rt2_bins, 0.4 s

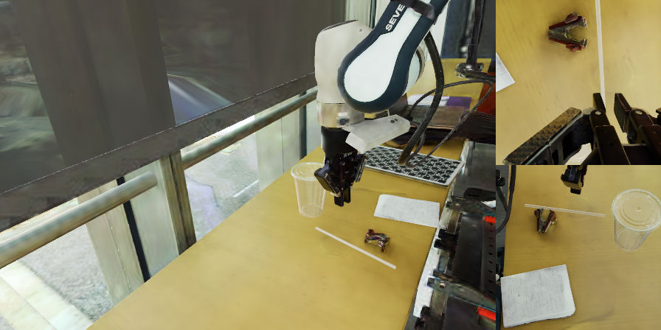R 550 17 110, -8 -2 -100, 29 96 -4, 19. Camera 324 608 480, 57 -71 -41, -80 -60 -8

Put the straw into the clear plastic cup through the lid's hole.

0 125 129 96 135 140 138 158
